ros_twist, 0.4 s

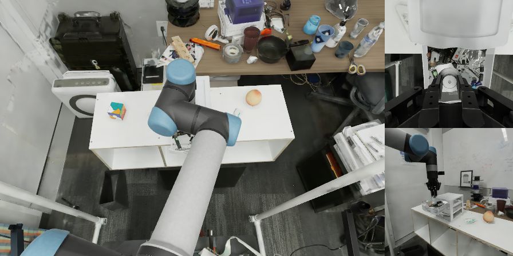R 570 -59 520, 0 0 -100, 6 -100 0, 22. Camera 158 -86 1303, 45 0 -89, -1 -100 0

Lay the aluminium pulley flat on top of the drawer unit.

twist: {linear: {x: 0.055, y: -0.019, z: 0.000}, angular: {x: 0.01, y: 0.01, z: 0.06}}
gripper: {position: 0.000}
